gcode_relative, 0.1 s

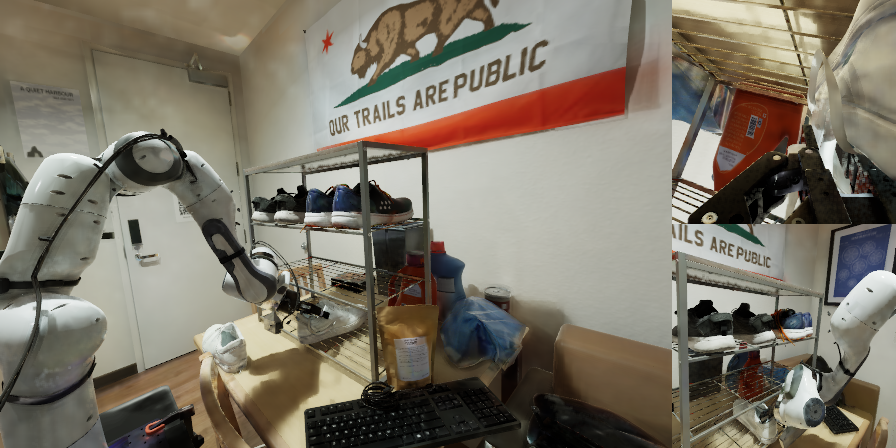R 632 35 112, 78 -35 -52, 21 93 -30, 21. Camera 86 -651 527, 67 73 -12, 73 -68 -7

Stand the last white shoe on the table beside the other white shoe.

G91 G1 X0.0 Y0.0 Z0.0 A-0.1 B-0.1 C-0.1 S19.2
